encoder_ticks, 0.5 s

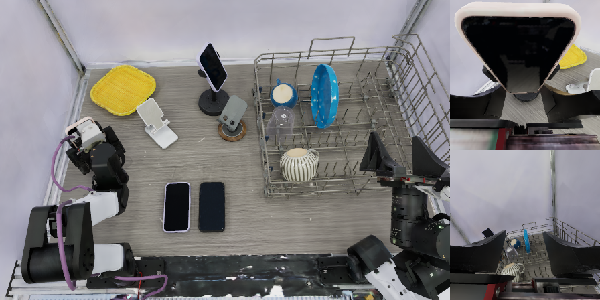R joints 27 1 28 4 29 -3, 177 -308 373, 89 -9 44, 1 -98 -21, 87. L joints 3 76 17 48 -35 -5, 332 416 121, 77 61 -17, 62 -79 -3, 76. Camera -161 16 945, 50 2 -87, -1 -100 -3
2357,2059,2365,2088,2383,2019,87,2078,2917,2241,2594,1647,1995,76

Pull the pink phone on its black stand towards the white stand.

2357,2059,2365,2088,2383,2019,87,2078,2865,2272,2536,1648,1993,35
